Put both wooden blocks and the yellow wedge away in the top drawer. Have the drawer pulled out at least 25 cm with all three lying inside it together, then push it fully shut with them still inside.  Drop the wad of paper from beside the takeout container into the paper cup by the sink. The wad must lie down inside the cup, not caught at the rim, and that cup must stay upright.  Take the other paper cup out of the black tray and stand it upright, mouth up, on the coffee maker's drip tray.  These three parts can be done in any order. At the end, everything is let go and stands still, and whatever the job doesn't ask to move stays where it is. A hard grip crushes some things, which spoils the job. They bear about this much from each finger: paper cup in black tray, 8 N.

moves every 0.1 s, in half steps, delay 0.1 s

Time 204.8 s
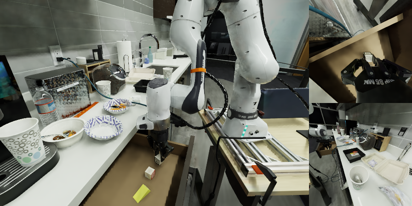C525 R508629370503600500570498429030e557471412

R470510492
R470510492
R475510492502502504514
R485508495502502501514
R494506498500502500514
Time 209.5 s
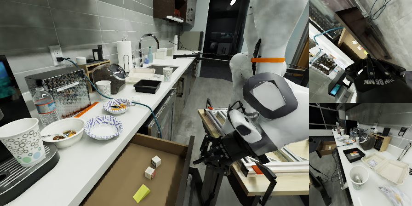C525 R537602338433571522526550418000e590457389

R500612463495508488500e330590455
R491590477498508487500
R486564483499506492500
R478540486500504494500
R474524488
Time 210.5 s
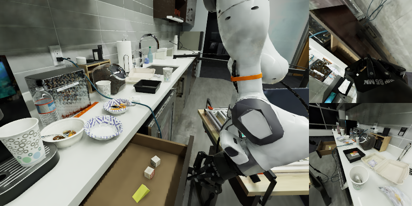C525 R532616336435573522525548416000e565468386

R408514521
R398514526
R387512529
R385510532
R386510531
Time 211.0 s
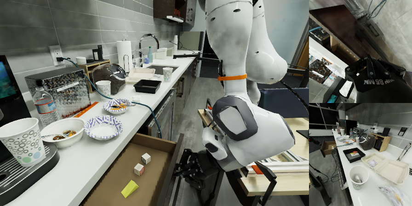C525 R519617340435573522524547415000e563469390

R386510531
R386510531
R385510532
R382510532
R379510533
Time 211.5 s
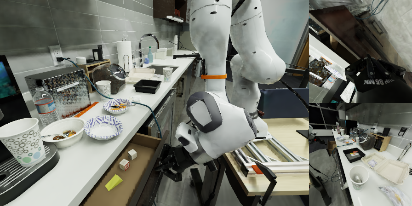C525 R503617346436573522524547415000e559470395

R379510533
R378512534
R375512534
R376512533e459534520
R384512529e460534516
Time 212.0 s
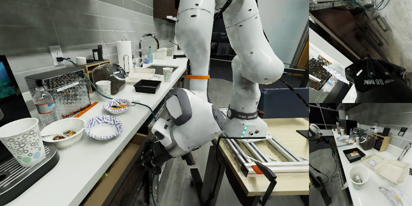C525 R486617352436574523524547415000e555472399

R394512527
R411514520
R423514515
R434516512
R438516510
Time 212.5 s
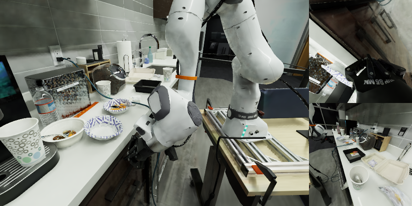C525 R473616357436573524523548415000e552475402

R441516510
R442516508
R445516508
R452516506
R447516509
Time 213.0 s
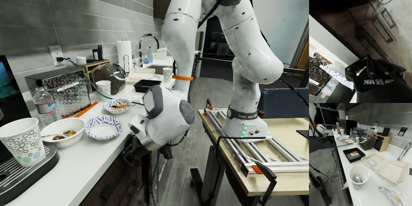C525 R469616358437574523524547415000e551476403

R440516511
R436514513
R432514515
R433514516
R432512518
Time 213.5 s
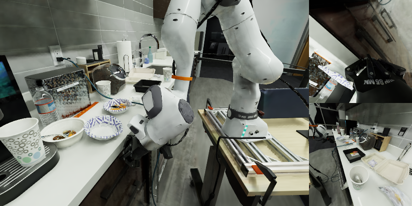C525 R469617358437575522525546415000e551476403

R433512519
R433510519
R433510519
R433510519
R433510519
R433510519
R460498510
R486486501
R497480497
R523466488502500501540
R544458483502500501540
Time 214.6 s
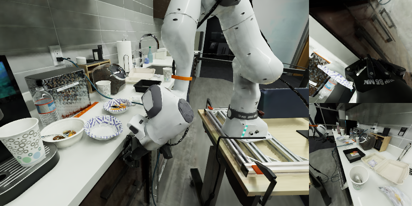C525 R469616357437575521526546415001e551476403

R563456483503502500540
R563464488503502500540
R573454489503504500540
R584444486503504500540
R567454490503504500540
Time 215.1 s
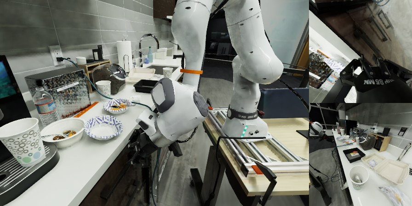C525 R478609353437575521527546415044e558470401

R546466495504504501540
R523482504503504500530
R510496506501504498521
R507504504501504498512
R506506502
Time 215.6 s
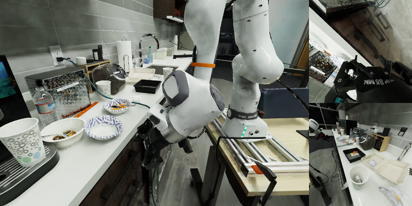C525 R484603351436574522526547416087e566465399

R504504501
hold
hold
hold
hold
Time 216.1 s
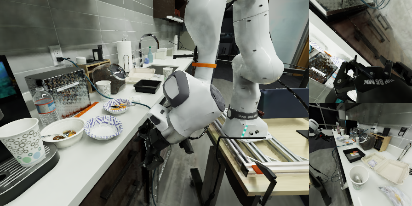C525 R485603352437574523524547415088e566465399

hold
hold
hold
hold
hold
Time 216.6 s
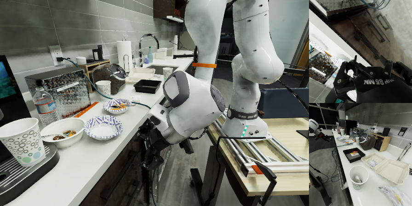C525 R485604352437574523524547415088e566465399

hold
hold
hold
hold
hold
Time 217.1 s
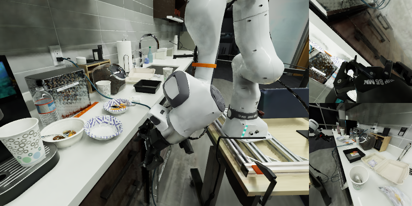C525 R485603352437574523524547415088e566465399

hold
hold
